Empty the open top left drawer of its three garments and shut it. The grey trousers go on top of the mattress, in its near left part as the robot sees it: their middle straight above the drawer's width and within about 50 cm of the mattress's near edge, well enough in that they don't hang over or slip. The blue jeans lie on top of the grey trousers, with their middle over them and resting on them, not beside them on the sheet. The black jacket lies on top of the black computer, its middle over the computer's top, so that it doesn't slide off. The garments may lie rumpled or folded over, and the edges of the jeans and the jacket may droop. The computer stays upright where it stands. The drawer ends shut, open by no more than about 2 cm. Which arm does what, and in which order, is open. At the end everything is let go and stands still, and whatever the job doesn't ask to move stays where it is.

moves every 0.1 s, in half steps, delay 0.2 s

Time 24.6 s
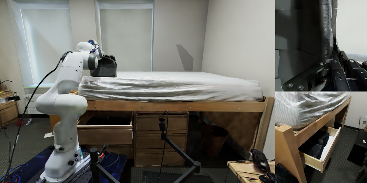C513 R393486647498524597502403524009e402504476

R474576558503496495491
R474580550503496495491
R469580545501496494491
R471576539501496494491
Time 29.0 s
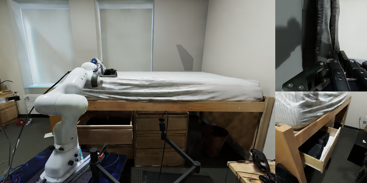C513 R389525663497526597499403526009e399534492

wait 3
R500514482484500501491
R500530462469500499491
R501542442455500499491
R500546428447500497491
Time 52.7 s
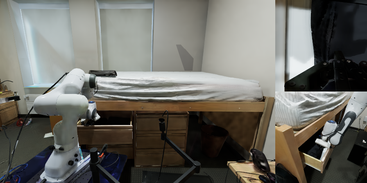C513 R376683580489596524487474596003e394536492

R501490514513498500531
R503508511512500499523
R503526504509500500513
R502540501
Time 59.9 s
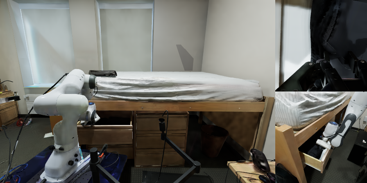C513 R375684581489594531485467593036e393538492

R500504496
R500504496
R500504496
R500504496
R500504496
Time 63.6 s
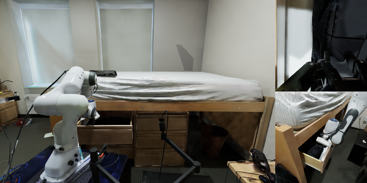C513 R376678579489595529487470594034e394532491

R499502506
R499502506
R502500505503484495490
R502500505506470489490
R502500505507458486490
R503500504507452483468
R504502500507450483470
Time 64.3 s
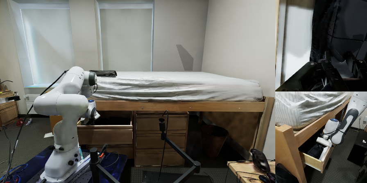C513 R375677580488595530476468592030e394532491

R507502499505448482473
R510502498505446482475
R508502497505446482478
R508502497505446482480
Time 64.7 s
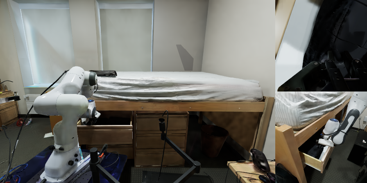C513 R375677581489595530453468582020e395532491

R506502497505446482482
R506504497505460487484
R506504497502474492486
R506506497501484494487
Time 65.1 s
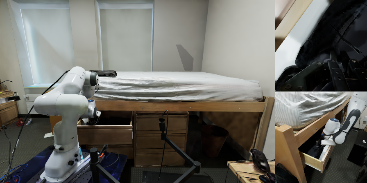C513 R375676581488594531433470568013e396532491

R506506497500490496488
R506506497499492497488
R506506497499492497490
R506506497499494497490
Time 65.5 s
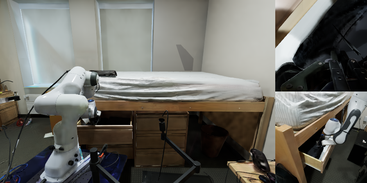C513 R375676581488594531429470564012e397532491

R505506496
R505506496
R502506496
R502506496
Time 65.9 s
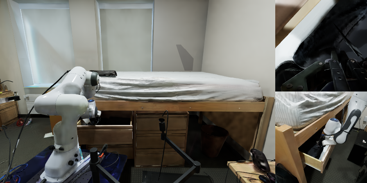C513 R375676581488594531427471562011e398532491

R501504498
R501504498
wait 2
R499482493496498507490
R499460486493494514490
R500440479489492521490
R499424472486490527490
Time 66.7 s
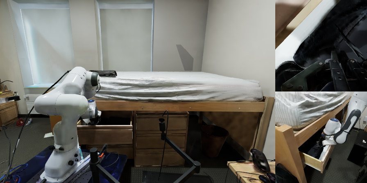C513 R375676581486594530428470562011e402532491

R499410463487498529490
R498402452489504530490
R495400441489510530490
R494400434488514532490
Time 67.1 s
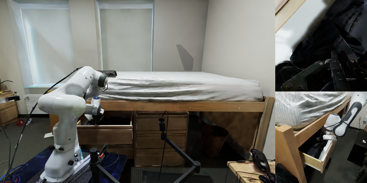C513 R376666581472592527433461563010e418529487

R496396430487520529490
R499394429485524528490
R501390426484528526490
R498388422484530526490
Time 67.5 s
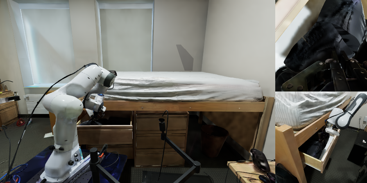C513 R376653578459587527445452568010e432523480

R498386422482532525490
R499386420482532522490
R502382424482532517490
R503378427480532512490
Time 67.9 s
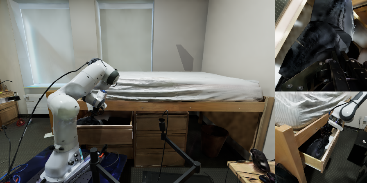C513 R377637573450581531462447576011e440515470

R502376431481530510490
R505378435480530508491
R508376441484530505491
R510376447485528503491
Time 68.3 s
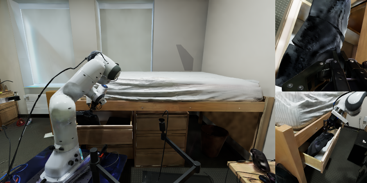C513 R376618569446577534479448583009e443505458

R509374453487526502491
R510374460488526501491
R510376464491526500491
R505378469491526500491
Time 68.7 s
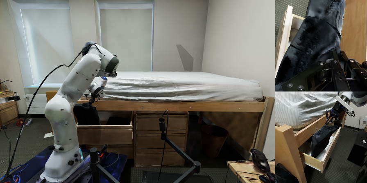C513 R378597566446574539492449585009e441494445

R503382472490526502491
R503386477490526502491
R501386476492526503491
R500384478494526506491
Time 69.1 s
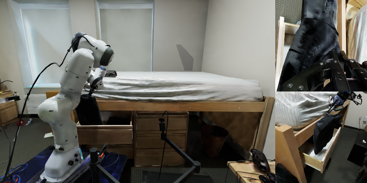C513 R379575564448573545502448586009e436485430

R500382475501524507491
R501378473505522507491
R500374466510522507491
R500368462511520508491
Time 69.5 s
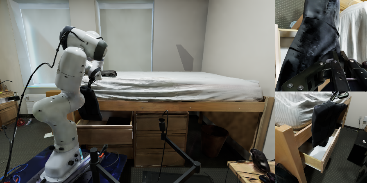C513 R380555562453571552512446583009e431481417

R498362456513518509491
R498360456515518510491
R498358456517518511491
R498360456517518511491
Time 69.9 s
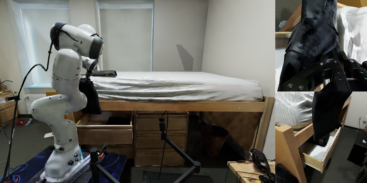C513 R381534558457566562519439577009e429481405

R495406466511514510491
R494450477503510508491
R495488488499506506491
R493506496495504504491
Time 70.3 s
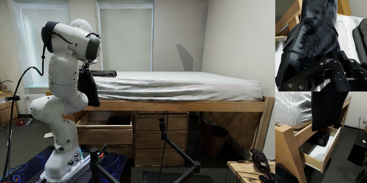C513 R381516553460559570526434570009e429483395

R494508499495504504491
R493504501497504505491
R495500502
R495498502
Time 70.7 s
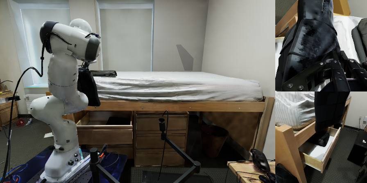C513 R381517552460559570527435571009e429483393

R496498503
R498498504
R500498504
R500498504
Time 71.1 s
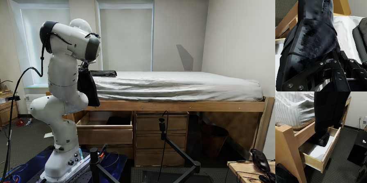C513 R381517552460559570529436571009e429483393

R500498504
R500498504
R500498504
R506454506504496502491
R511408506505492503491
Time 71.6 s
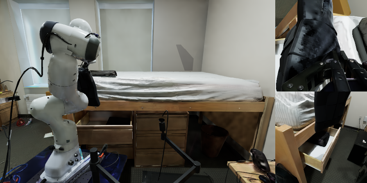C513 R381517552460559570529436571009e430483393

R515368506505488503491
R515344501504484505491
R518338500504480505491
R521340500504480505491
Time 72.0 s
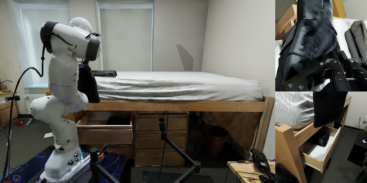C513 R382503554458556571529434569009e431483394

R520346501504478505491
R517348502504478505491
R512348507504478505491
R511346510504478505491
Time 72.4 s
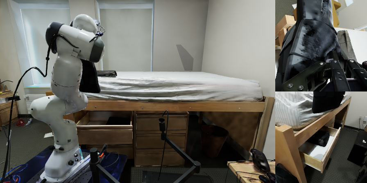C513 R386479554452552571526432568009e434484397

R506348531505478503491
R504350548505476503491
R496370580509482505491
R490384601512488507491
